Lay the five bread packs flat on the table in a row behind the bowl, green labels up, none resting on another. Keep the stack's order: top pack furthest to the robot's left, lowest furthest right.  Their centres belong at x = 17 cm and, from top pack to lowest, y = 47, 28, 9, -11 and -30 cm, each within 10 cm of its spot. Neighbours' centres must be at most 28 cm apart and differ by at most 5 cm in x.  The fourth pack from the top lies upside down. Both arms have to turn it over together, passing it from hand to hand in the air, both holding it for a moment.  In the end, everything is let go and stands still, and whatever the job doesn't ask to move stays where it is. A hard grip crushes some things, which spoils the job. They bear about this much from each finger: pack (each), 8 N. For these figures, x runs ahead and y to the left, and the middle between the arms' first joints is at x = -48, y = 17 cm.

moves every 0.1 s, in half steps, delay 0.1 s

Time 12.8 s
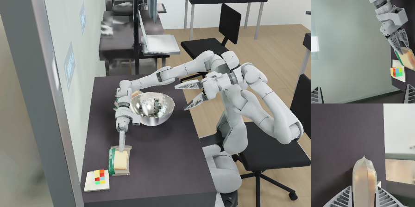C535 R457792556497552415499415448031e523749668 L530708559407536490537593501119e660726525

R504500498
R504500498
R504502498
hold
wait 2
R500500500500500500540
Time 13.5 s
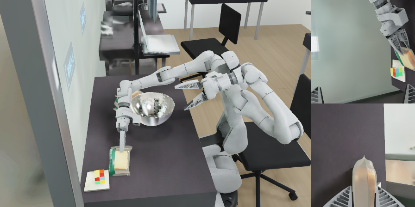C535 R458792556498553415499415447031e523749668 L530708559407536490537593501119e660726525

R500500500500500500540
R500500500500500500540
R500500500500500500540
R500500500500500500540
R500500500500500500524
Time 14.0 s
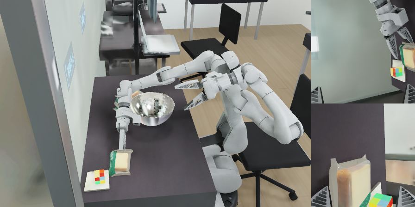C535 R458792556498553415499415447104e523749668 L530708559407536490537593501119e660726525

R500500500500500500509
hold
hold
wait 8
R497482512
R493464525
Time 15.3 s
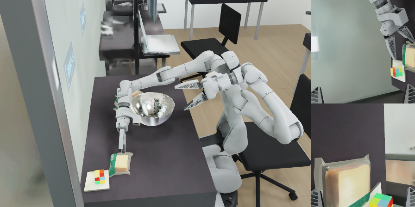C535 R458792556498553415500415447119e523749669 L530708559407536490537593501119e660726525

R479442550498504500500
R467432571498506500500
R458432592496512500500
R455430604496516500500
R458442618498522500500
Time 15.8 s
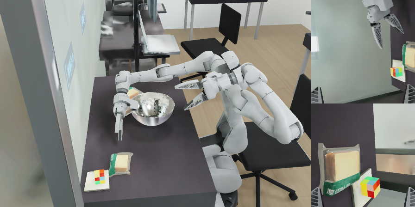C535 R452775572493551414497414449119e521752682 L530708559407536490537593501119e660726525

R464446621498524500500
R473458628498528500500
R477462630498532500500
R486472633498534500500
R494476634500534498500
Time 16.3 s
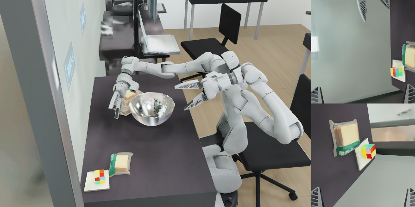C535 R443760604471548417487412454119e526761709 L530708559407536490537593501119e660726525

R504484635502536496500e560508623
R508486634502538496500e567496627
R510488642504540498500
R516494638504540496500
R525504629505538492500
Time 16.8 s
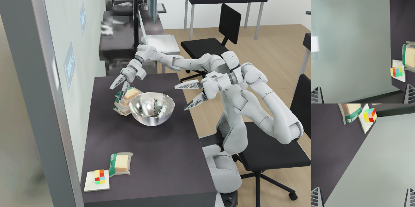C535 R444751638446548432472413460119e541762736 L530708559407536490537593501119e660726525

R528510623505536490500e579454589
R528514601507528489500e569450573
R521514591509524491500
R516510562505518492500
R516516542503512492500
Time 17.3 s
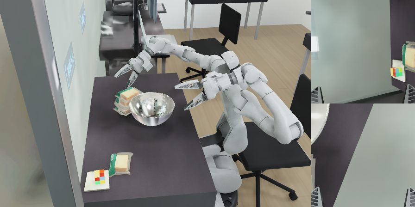C535 R450749665432554450458416466119e556754753 L530708559407536490537593501119e660726525

R510510521501506494500
R506512505
R502506498
hold
hold
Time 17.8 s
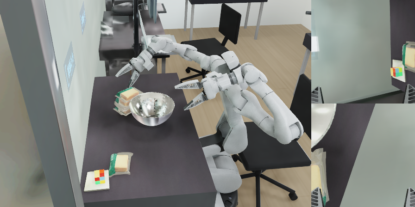C535 R451751669432556453455417467119e558753755 L530708559407536490537593501119e660726525

R487508487497490506500
R470516477495484512500
R457522467495482510500
R450522457498480504500
R448498457500486500500
R450486459502492496500
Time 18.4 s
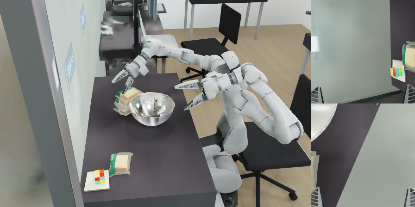C535 R443758661438554443462416462119e554758750 L530708559407536490537593501119e660726525

R460490462503498492500
R467496467505502490500
R476516477503504492500e471480485
R484528484e495486506
R486534501
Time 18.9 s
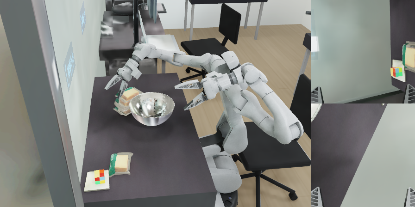C535 R436763653443560444456420459119e542757741 L530708559407536490537593501119e660726525

R492542499
R511530511
R527510527
R535498532e536474542
R537500532e538472542
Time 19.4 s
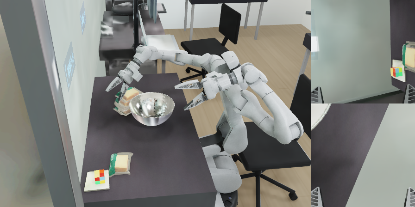C535 R438768656442560444456420460119e547756746 L530708559407536490537593501119e660726525

R531498533
R529500529
R529484529
R529464529500500502500
R529448531495498506500e534488520
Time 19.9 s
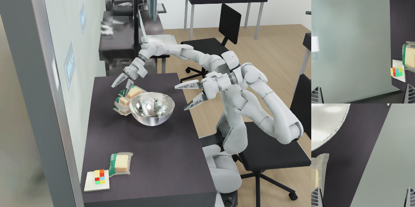C535 R445763663442559444456420460119e556750754 L530708559407536490537593501119e660726525

R529446533493496507500e536494518
R532458537492490503500
R530442545491486507500
R529446551489486511500e518534498
R533468550487488509500e508570483
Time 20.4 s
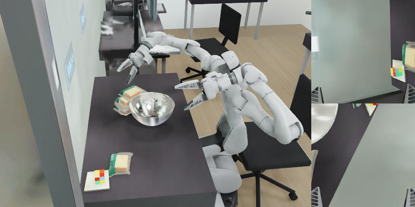C535 R453742673441548436468413463119e564747759 L530708559407536490537593501119e660726525

R538490546483490506500
R542492546483492510500
R550520545483498510500
R555540548483502508500
R562566543483506508500e599590478
